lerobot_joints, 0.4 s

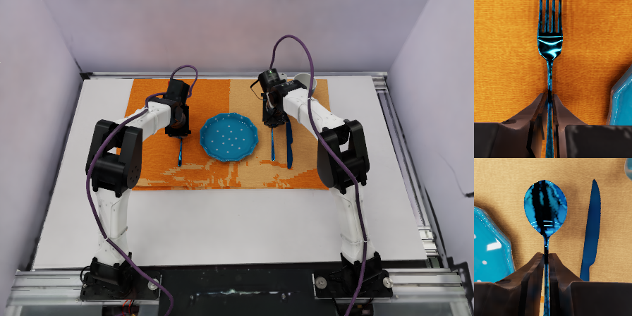R joints 23 134 114 -44 12 22, 498 -120 62, 47 -2 -88, -4 -100 1, 5. L joints -16 127 93 -28 -8 -15, 483 183 22, 47 1 -88, 1 -100 -1, 4. Camera -168 11 964, 51 -1 -86, -1 -100 1
{"right_j1.pos": 23.0, "right_j2.pos": 133.5, "right_j3.pos": 113.9, "right_j4.pos": -44.3, "right_j5.pos": 12.4, "right_j6.pos": 22.1, "right_grip.pos": 5, "left_j1.pos": -16.0, "left_j2.pos": 127.0, "left_j3.pos": 92.8, "left_j4.pos": -28.3, "left_j5.pos": -8.2, "left_j6.pos": -14.5, "left_grip.pos": 5}

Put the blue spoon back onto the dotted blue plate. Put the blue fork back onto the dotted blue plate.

{"right_j1.pos": 27.6, "right_j2.pos": 139.2, "right_j3.pos": 133.4, "right_j4.pos": -59.3, "right_j5.pos": 5.8, "right_j6.pos": 30.3, "right_grip.pos": 0, "left_j1.pos": -16.0, "left_j2.pos": 127.0, "left_j3.pos": 92.8, "left_j4.pos": -28.3, "left_j5.pos": -8.2, "left_j6.pos": -14.5, "left_grip.pos": 0}
